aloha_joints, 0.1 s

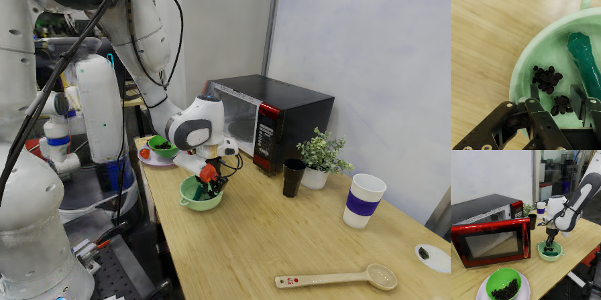R joints 15 16 -9 -143 9 160 -12, 464 40 38, -1 1 -100, -15 99 1, 39. Camera 56 -472 596, 59 63 -50, 74 -68 1
[0.270, 0.273, -0.165, -2.499, 0.152, 2.794, -0.211, 0.45]

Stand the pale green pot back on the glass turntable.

[0.206, 0.169, -0.166, -2.436, 0.240, 2.527, -0.252, 0.44]
